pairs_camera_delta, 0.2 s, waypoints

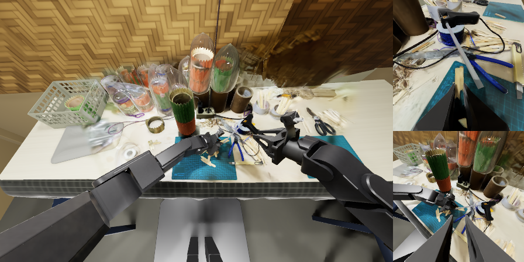R 205 15 410, -49 -32 81, 82 -50 29, 23. L 126 61 661, 75 -1 66, 42 78 -47, 16. Base. Camera 614, 0 -51 -86

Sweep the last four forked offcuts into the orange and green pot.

R: position x=+0 y=+0 z=+0 grip=+1 | L: position x=-4 y=-1 z=-14 rotation rx=+0.1 ry=+0.3 rz=+0.6 grip=-16 | base forward=+0 left=+0 turn_left=+0.0
